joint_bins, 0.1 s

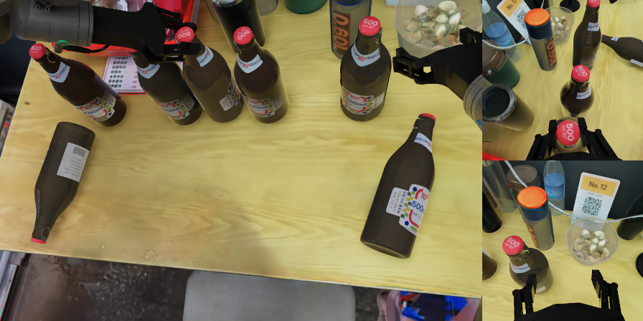R joints -7 16 22 -116 -10 54 48, 462 -325 220, 78 22 -59, 27 -96 0, 72. L joints -47 33 49 -86 -25 39 -50, 500 2 227, 21 -74 -64, -96 -27 -1, 29. Camera 149 -209 704, 31 24 -92, 6 -97 -23

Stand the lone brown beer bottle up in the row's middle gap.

128 128 128 128 128 128 128 255 128 128 128 128 128 128 128 0
